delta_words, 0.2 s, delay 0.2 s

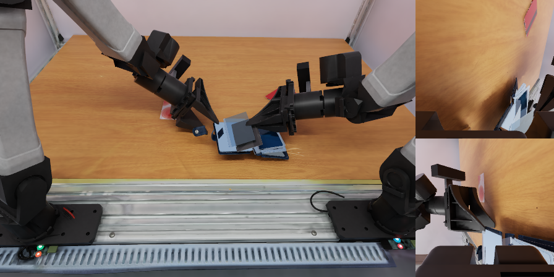R 103 359 397, -90 35 25, 36 93 -3, 1. L 12 397 432, 79 61 -1, 61 -79 1, 40. Camera 425, 2 71 70, 100 -2 0

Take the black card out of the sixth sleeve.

R up 2 tipaway 0 close 1 L near 1 tipaway 0 open 1
